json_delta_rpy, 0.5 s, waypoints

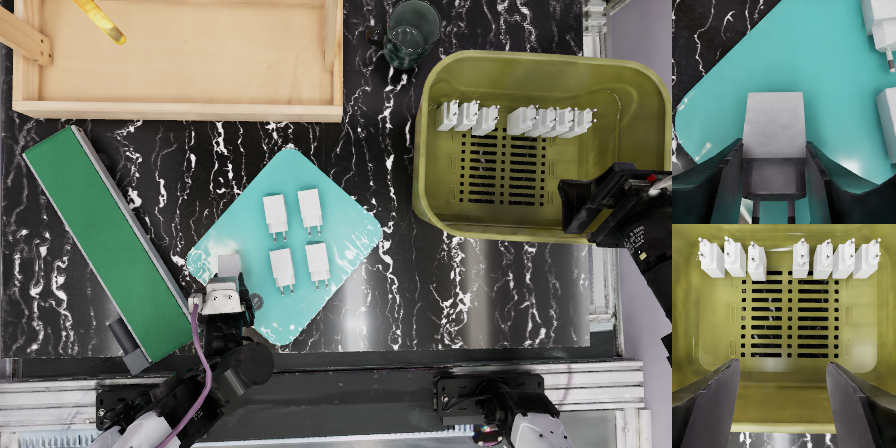R 360 -334 275, 77 -4 -63, -6 -100 0, 56. L 231 166 42, 87 7 -49, 3 -100 -9, 36. Camera 313 0 741, 1 -4 -100, -2 -100 4

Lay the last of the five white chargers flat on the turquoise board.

{"right": {"position": {"x": 0.1, "y": 0.0, "z": -0.2}, "grip": 0.64}, "left": {"position": {"x": -5.5, "y": -28.9, "z": 10.2}, "rotation": {"roll": -3.2, "pitch": -24.4, "yaw": 5.2}, "grip": 0.29}}
